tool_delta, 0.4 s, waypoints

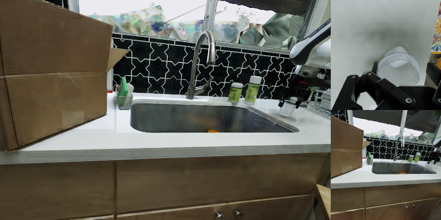R 658 192 789, -3 99 12, -99 -2 -11, 88. Camera 489, 3 32 95, 100 -10 0

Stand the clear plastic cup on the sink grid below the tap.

R495496510502499499500
